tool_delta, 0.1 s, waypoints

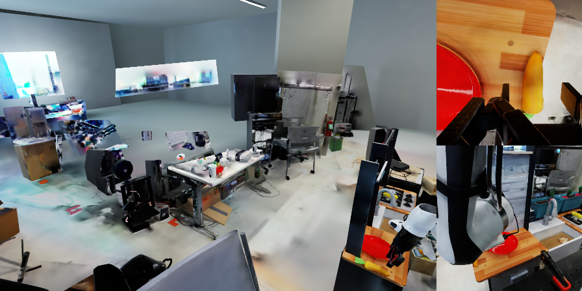R 839 912 880, -19 97 12, -53 0 -85, 60. Camera 992, 0 33 94, 100 0 0

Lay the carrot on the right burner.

R488510505500498501500
